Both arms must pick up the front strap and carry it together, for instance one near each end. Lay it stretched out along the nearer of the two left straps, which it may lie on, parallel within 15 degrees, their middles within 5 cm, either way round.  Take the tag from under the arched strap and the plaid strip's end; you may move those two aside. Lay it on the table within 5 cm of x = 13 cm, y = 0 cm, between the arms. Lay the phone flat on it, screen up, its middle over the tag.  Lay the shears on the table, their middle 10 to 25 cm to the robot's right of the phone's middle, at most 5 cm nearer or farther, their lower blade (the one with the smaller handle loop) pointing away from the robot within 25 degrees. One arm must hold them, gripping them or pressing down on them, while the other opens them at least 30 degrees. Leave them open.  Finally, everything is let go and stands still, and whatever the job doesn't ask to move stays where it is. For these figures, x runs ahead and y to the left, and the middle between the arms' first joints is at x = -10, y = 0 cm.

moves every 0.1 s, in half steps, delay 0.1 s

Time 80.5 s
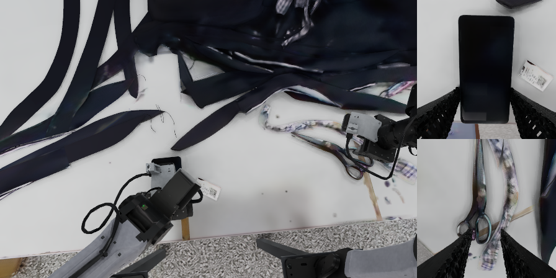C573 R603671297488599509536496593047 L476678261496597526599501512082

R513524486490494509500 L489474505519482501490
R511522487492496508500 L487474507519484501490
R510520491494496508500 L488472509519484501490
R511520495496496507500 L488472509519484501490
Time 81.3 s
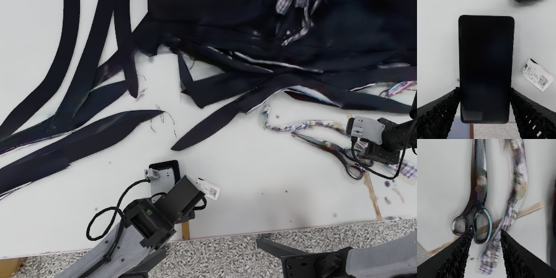C573 R607676296486599505535500594047 L476678259494597525598501519082

R502508501500498506500 L487472516519490501490
R502508501500498506500 L487472516519490501490
R500508500498498507500 L489476515517492502490
R500508500498498507500 L490486511511494503490
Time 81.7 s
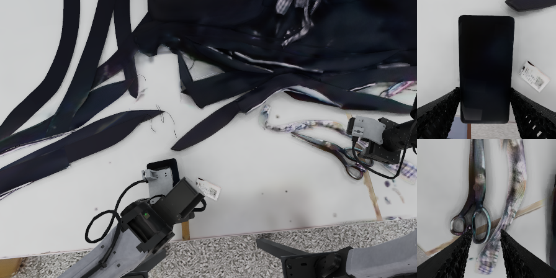C573 R608676296486599505534500594048 L476676260494595530597499523082

R500506498498498507500 L493494506505498503490
R495502497 L494500501
R493500498
R491498496
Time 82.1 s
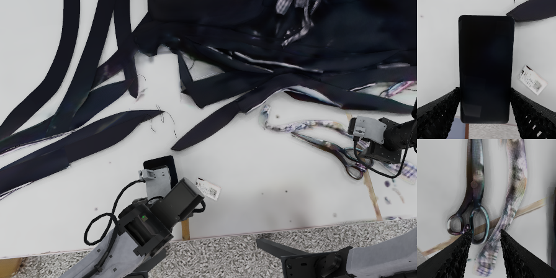C573 R609677297485599505534500594048 L475675260492594532597500524082

R492500494
R494500493
R497500495
R497500497
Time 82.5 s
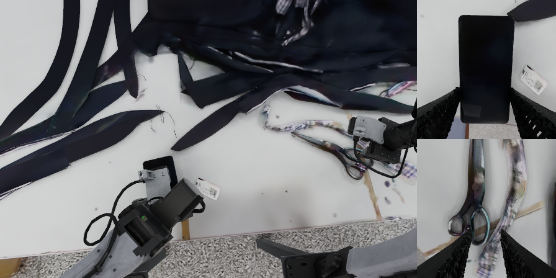C573 R608677296483598505533501594048 L474675260492594532597500524082

hold
hold
hold
hold
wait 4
